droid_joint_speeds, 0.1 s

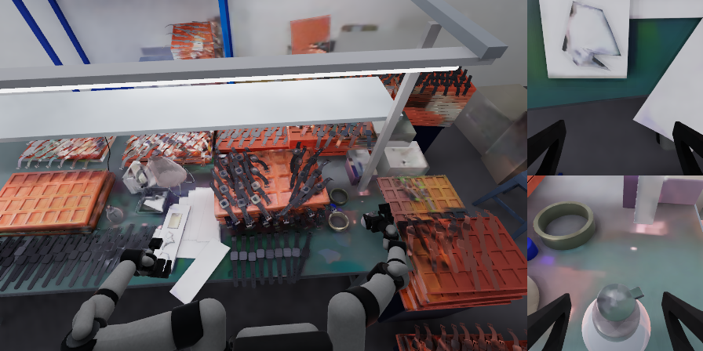R joints -37 42 -39 -26 60 -14 -37, 562 -514 76, 87 14 -47, 15 -99 0, 74. L joints -33 92 -45 -107 77 50 -5, 338 448 118, 19 -2 -98, -13 -99 -1, 88. Camera -47 31 1179, 63 -3 -78, -6 -100 -1

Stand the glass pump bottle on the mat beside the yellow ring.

[-0.03, 0.04, -0.07, -0.02, 0.06, -0.01, 0.02, 0.17, 0.00, 0.00, 0.00, 0.00, 0.00, 0.00, 0.00, 0.00]
